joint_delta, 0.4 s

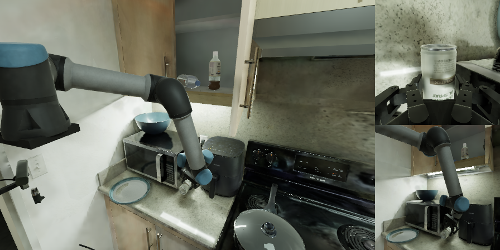R joints -226 12 60 -148 -65 -220, 566 -253 73, 14 45 -88, 13 87 47, 50. Camera -307 -546 789, 90 30 -32, 32 -95 0

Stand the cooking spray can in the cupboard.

R495489509503503487460
